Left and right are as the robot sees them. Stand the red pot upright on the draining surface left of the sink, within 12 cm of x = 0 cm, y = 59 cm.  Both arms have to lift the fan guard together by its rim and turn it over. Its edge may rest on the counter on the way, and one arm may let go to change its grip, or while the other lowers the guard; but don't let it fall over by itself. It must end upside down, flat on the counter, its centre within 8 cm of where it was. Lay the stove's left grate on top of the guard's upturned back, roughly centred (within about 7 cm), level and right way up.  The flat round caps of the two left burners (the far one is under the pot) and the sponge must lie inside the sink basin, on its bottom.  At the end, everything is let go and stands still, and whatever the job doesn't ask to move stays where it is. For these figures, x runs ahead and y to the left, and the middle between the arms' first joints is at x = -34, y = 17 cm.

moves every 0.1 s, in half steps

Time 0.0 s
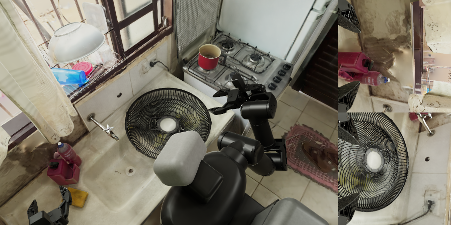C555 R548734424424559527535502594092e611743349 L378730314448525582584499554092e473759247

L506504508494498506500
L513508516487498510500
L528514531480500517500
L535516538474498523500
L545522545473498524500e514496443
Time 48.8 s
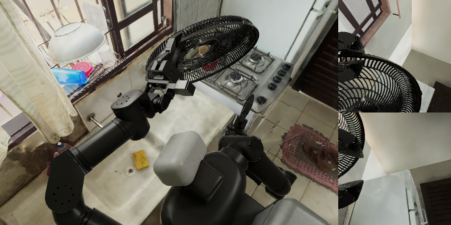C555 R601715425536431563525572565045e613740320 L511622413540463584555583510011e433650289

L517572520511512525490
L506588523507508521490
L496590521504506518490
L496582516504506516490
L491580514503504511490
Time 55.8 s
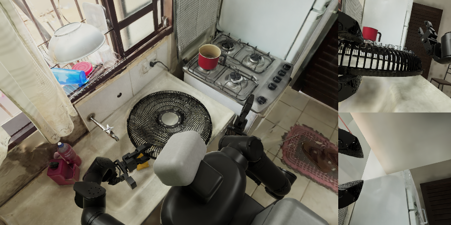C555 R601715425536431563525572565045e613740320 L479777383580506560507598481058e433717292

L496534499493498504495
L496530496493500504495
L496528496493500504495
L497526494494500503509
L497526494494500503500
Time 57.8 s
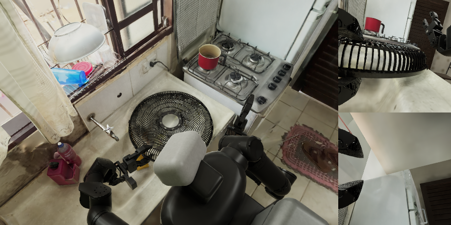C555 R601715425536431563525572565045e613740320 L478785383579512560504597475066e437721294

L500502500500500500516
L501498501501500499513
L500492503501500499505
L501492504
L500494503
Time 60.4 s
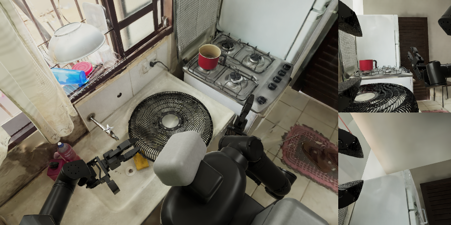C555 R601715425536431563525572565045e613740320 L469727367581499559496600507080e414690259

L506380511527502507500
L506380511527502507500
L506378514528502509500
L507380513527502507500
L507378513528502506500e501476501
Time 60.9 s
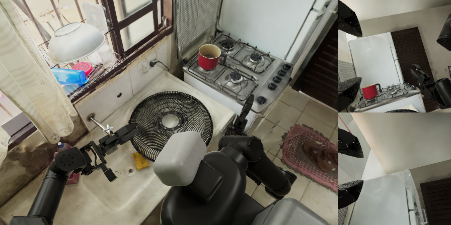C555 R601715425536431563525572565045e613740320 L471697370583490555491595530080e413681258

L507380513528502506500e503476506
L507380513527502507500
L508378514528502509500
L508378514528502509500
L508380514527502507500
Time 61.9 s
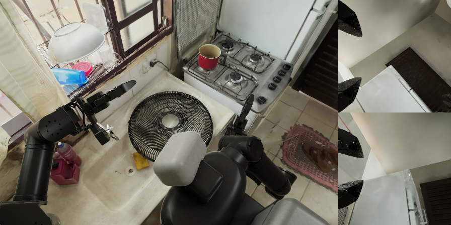C555 R601715425536431563525572565045e613740320 L475637376587476543484569571080e418664269

L501478504506500503500
L499504504
hold
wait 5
R494496508500496497500e506498506
R477488531503488489500e514494523
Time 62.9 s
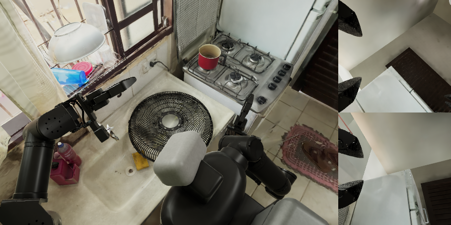C555 R600715426534430563524571566045e614739322 L475636376587476543483568571080e419662270

R453478561507476479500e525490548
R426470588509466469500e532482572
R402466606507460459500e535476592
R381468619506456449500e535464609
R365476623503456441500e529454620
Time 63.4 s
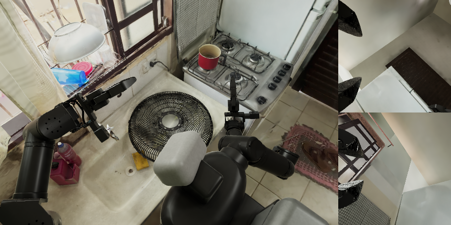C555 R575708452485424564521560577045e621733343 L475636377587476543483568571080e419662270

R357486626500458432500e522444625
R361498624499464428500e512436626
R378508624500474426500e500428622
R399514620499482428500e490426615
R423514616497490432500e483426599
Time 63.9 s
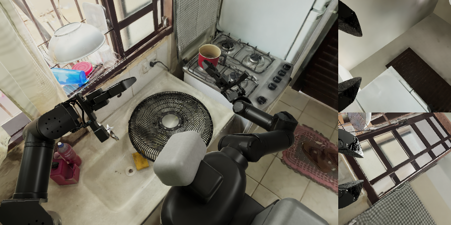C555 R542712483428457554534546582045e622717372 L475636376587476543483568571080e419662270

R447508606500498441500e479430583
R467502592502502451500e476440566
R481500569501504462500e480454548
R494496542501504479500e487472527
R497498517501502493500e494488511
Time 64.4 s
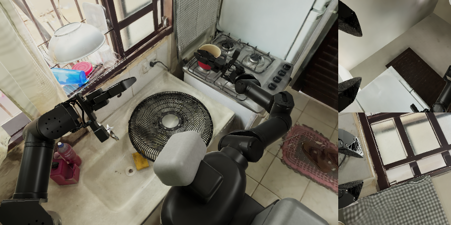C555 R535712500418483555549531582045e618705386 L475636376587476543483568571080e419662270

R501504504
hold
hold
hold
R494500500500498497500e499498501
R482502496501494490500e494498506
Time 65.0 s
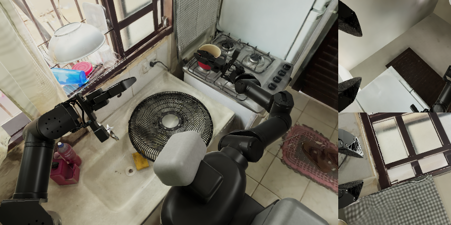C555 R535714500417485554549530582045e617704386 L475636376587476543483568571080e419662270

R465502493503486483500e490498513
R459502493504484476500e484496518
R462508499506484469500e482492521
R473512504504486465500e479490524
R491514517503490460500e479488524
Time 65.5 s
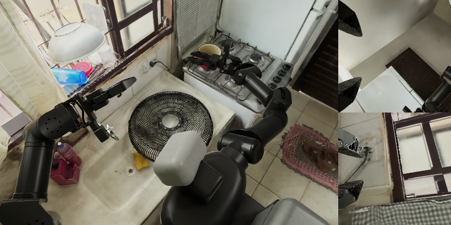C555 R526720499410510542543516589045e614703391 L475636376587476543483568571080e419662270

R514514528502496459500e477486525
R538508541499504462500e480482523
R556504545497510463500e482480521
R571498545496514467500e484480518
R576490543494516475500e487480516
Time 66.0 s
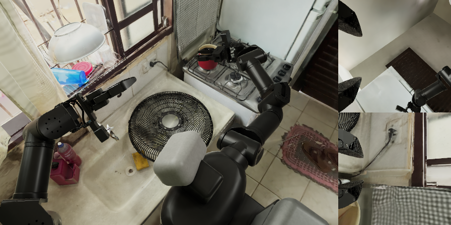C555 R540724509422542546552503585045e609699396 L475636376587476543483568571080e419662270

R573486537494516480500e489482511
R558488527496514484500e491486508
R535490516497510492500e496492504
R513494504e499496501
hold
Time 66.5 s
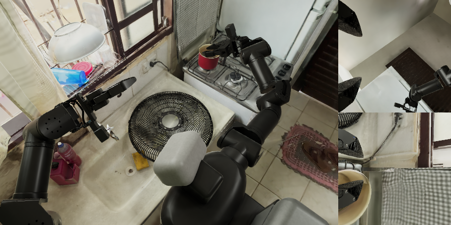C555 R550722514430550551559500581045e608696397 L475636376587476543483568571080e419662270

hold
hold
hold
R497508503e499502501
R493528507e493506504
R487550513499498501500e487510507
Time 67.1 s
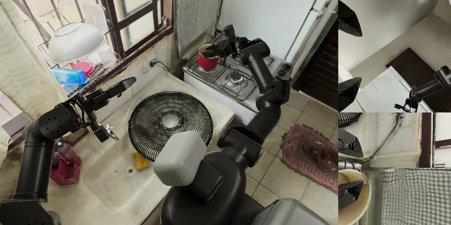C555 R549726515430550551559500581045e607696398 L475636376587476543483568571080e419662270

R486566514e482512510
R489568514e482512510
R491556514500502500500e486510508
R496536510e490506504
R500516503e496502501
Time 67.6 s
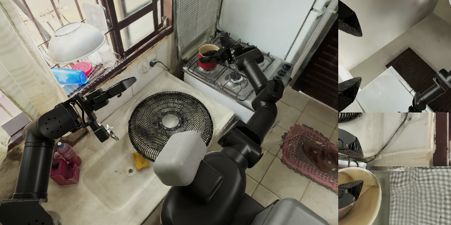C555 R546738518430550551559500581045e603698400 L475636376587476543483568571080e419662270

hold
hold
hold
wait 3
R500502500500500500460
R500504500500500500460
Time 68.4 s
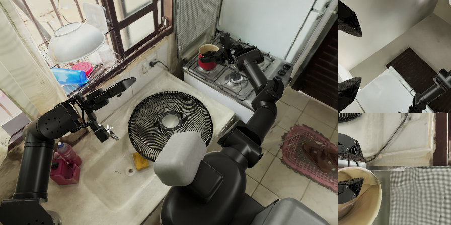C555 R547738518430550551559500581025e603698400 L475636377587476543483568571080e419662270

R500504500500500500465
R500504500500500500484
R499504499500500500490
R499504499500500500490
R499504499500500500490
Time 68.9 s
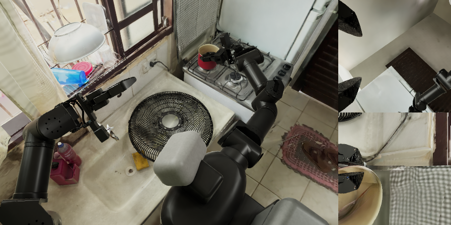C555 R547738518430550551559500581010e603699400 L475636377587476543483568571080e419662270

hold
hold
hold
R503498497e501498499
R510486493e510494496
R520466489e517490492
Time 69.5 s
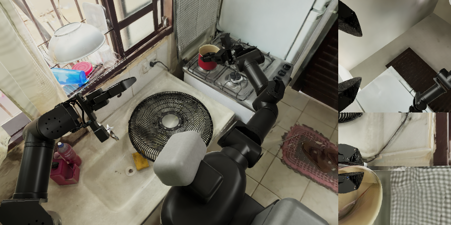C555 R548738517430550551559501581010e605698399 L475636377587476543483568571080e419662270

R523446489e521484490
R520430492e521478490
R511430492e517478492
R504444496e510482496
R500466500e504490499
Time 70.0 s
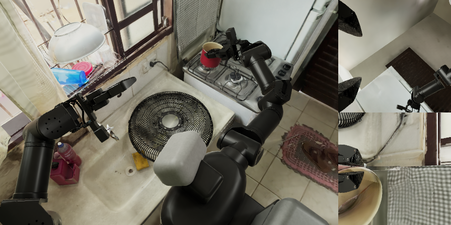C555 R552729514430551551560501580008e609695397 L475636377587476543483568571080e419662270

R497478503
R494480503
R494480503
R496480504
R496480504
R497484503
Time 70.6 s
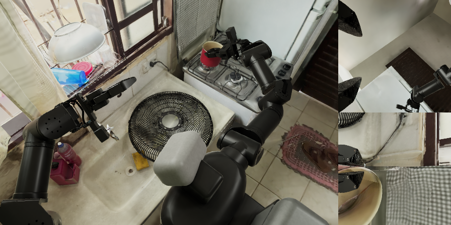C555 R552727514430550551559501580008e609695397 L475636377587476543483568571080e419662270

R499488501
R497494500
hold
hold
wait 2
R489500494500496500492e499498501
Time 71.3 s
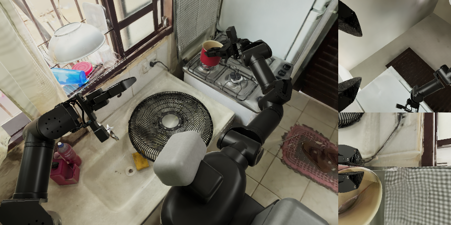C555 R551726514430550551559500581008e609695397 L475636377587476543483568571080e419662270

R456500476499488501492e496504501
R408500445496474504492e494512503
R364498412496462507492e490520504
R335494379496452507492e486526506
R312486343497440508492e477530508
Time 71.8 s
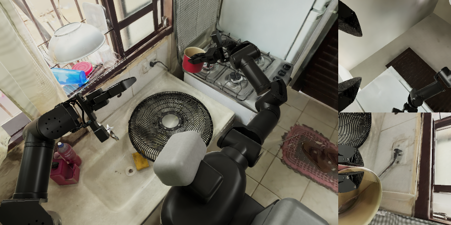C555 R521725493416548525531505595008e606699398 L475636377587476543483568571080e419662270

R301472309499432510492e469530514
R307462275500426508492e460528517
R325454245501420507492e455524520
R355450227506416506492e448518524
R392450218510416501492e443512525
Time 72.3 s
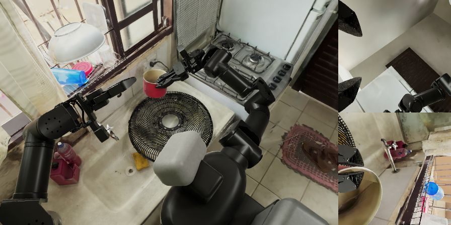C555 R479715430417543465463504593008e596705402 L475636377587476543483568571080e419662270

R431456224514418500492e442506524
R468464241517422500492e443500523
R501480271517430497492e448494521
R523492308518440496492e453490518
R534500347517450494492e460490514
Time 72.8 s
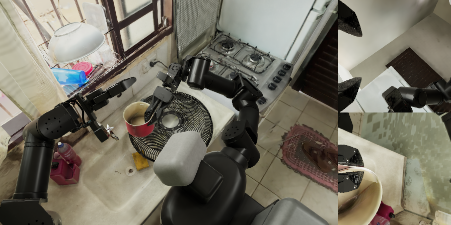C555 R476709372453553430415495553008e584705407 L475636377587476543483568571080e419662270

R531504393513462496492e469490511
R521504439508478497492e480494506
R509502477503492497492e492498503
R500502494
hold
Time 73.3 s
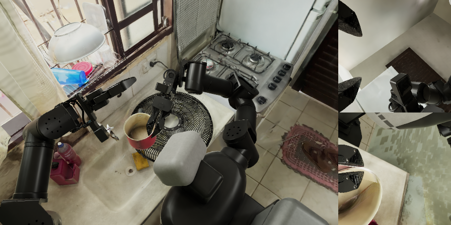C555 R480710361463558427409494541008e579703408 L475636377587476543483568571080e419662270

hold
hold
R490504496497500500492e494504500
R465510484493500504492e477514500
R432520466487502507492e453528501
R405534445483502506492e429538497
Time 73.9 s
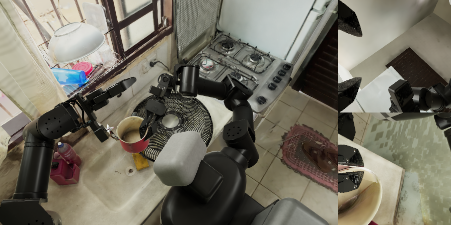C555 R469713357460552425410493543008e572707408 L475636377587476543483568571080e419662270

R384544421480500506492e408542493
R370556395482500504492e391542484
R369572368484502501492e381540474
R377584343487500499492e376534463
R393594324494498497492e373526452
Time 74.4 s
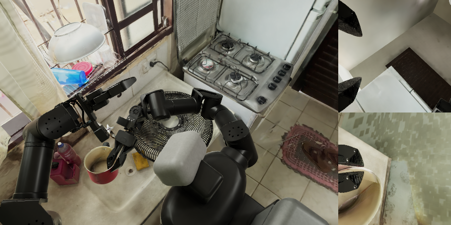C555 R435730326455540420412496547008e544716402 L475636377587476543483568571080e419662270

R413602316e376518443
R438604319507496499492e386510436
R459606334514496497492e398502435
R478594356516496501492e414496436
R488580385514496503492e435494446
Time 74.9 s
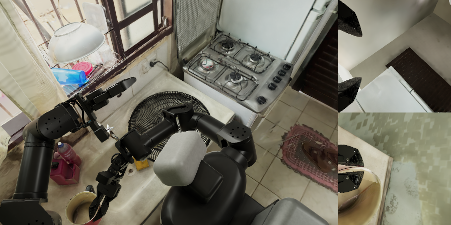C555 R421754286456547423411492546008e519718387 L475636377587476543483568571080e419662270

R497564418513496501493e452494457
R500536452508498503492e472496474
R500512480e490498490
R499502496
hold
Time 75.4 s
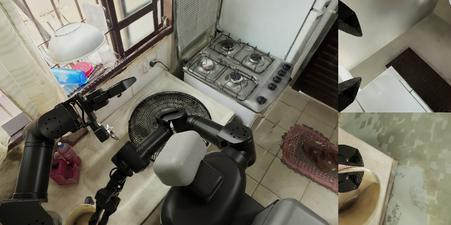C555 R421761277456550425411489544008e513718382 L475636377587476543483568571080e419662270

hold
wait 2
R490518490e494510486
R475552472e485524462
R477564466e483528455
R494542480e492516475
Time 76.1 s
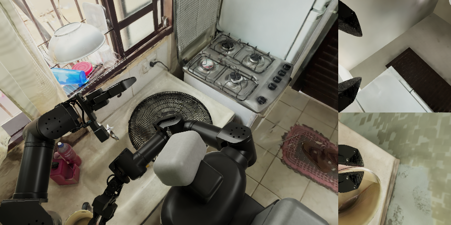C555 R417769273456550425411488544008e510721376 L475636377587476543483568571080e419662270

R500512494
hold
hold
hold
R501500501499500499533
R503500503499500499533
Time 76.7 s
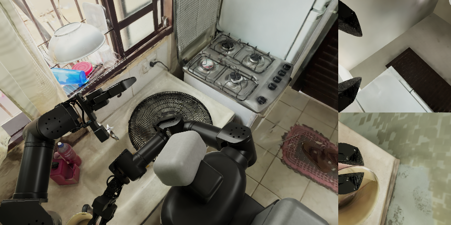C555 R417769272456549425411488544021e510721376 L475636377587476543483568571080e419662270

R504504504500500500527
R504506504501500499510
R504508501
R504506501
R503506500
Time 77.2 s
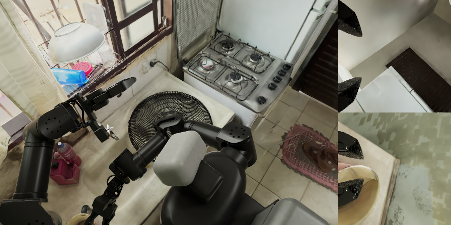C555 R417769272456549425411488544039e511721376 L475636377587476543483568571080e419662270

R501504501
R501504501
hold
R507478510e506490514
R521430527e513472541
R523412531e515464547
R508444517e508478525
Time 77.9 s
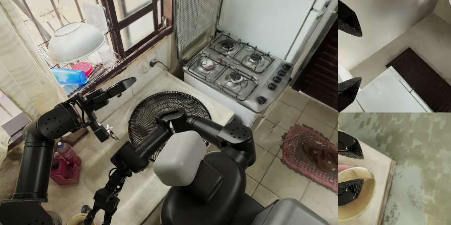C555 R421759277456550425411489544039e512717382 L475636377587476543483568571080e419662270

R503484503
hold
hold
hold
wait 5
R500498508499502501500e504498507
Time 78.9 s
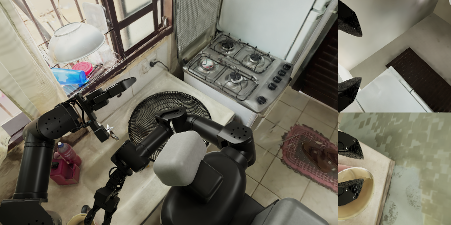C555 R421758277456550425411488544039e513717382 L475636377587476543483568571080e419662270

R497488528496508504500e516490524
R496476558493516504500e531476545
R496462586490524507500e548462565
R496444615486534508500e568448577
R497432641480544506500e586438581
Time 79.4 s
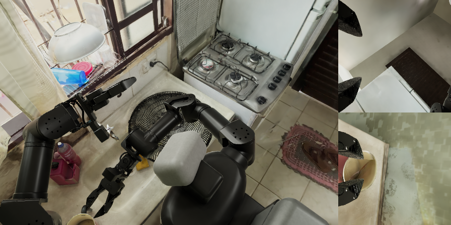C555 R419746298437538433425490565039e526708397 L475636377587476543483568571080e419662270

R501418668477554506500e603432578
R508412692473564504500e617428570
R518408711470572501500e629430555
R532416722467576499500e631436538
R552424722465578499500e633444523
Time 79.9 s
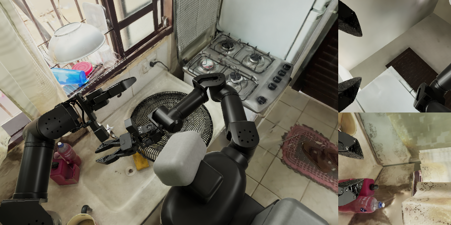C555 R423723352405523477480514597039e556691411 L475636377587476543483568571080e419662270

R570444709466576494500e626456507
R583460683467568496500e613468497
R580472646472558497500e592478490
R570490605477544494500e568488489
R544494555486524497500e540494492
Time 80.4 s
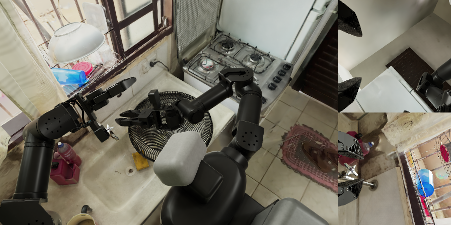C555 R441715391406528522532537587039e580685411 L475636377587476543483568571080e419662270

R517496520494508500500e516498496
R503500503
hold
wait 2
R504508530499508499500e504500499
R525522613497530494500e520502494
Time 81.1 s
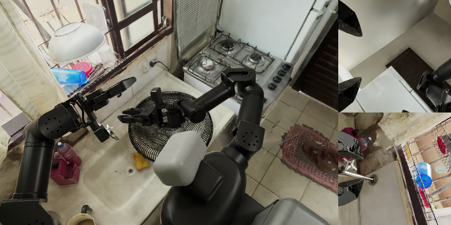C555 R443716398408529528538539584039e583684410 L475636377587476543483568571080e419662270

R565544724493560487500e541502487
R627560806489586483500e558504482
R594538697493556490500e538502487
R642544708490564490500e545504483
R750568773483596486500e562508472
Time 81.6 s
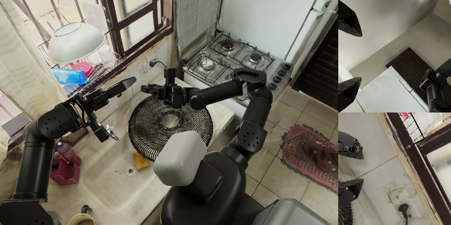C555 R475729458446544572583538540039e593685406 L475636377587476543483568571080e419662270

R699550703489572491500e548506477
R726550656486570491500e547506476
R823566663479594490500e557510466
R750548615487570493500e545508472
R726548557486560494500e535508476
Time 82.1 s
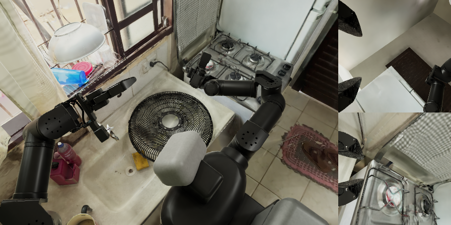C555 R538743496504557582591532474039e607688399 L475636377587476543483568571080e419662270

R764554539480572497500e538510470
R702538527489554497500e531510477
R632524505493536499500e518508484
R599516497493528499500e514506489
R571512497496518499500e511504492
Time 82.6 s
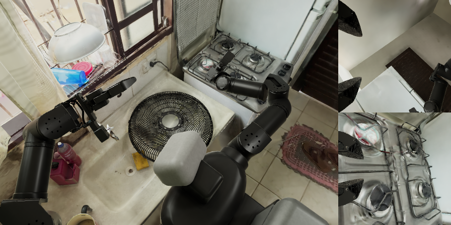C555 R580752500535564568574526437039e613689394 L475636377587476543483568571080e419662270

R513502501
hold
hold
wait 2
R506514511e494500506
R517542534499498501500e480498517
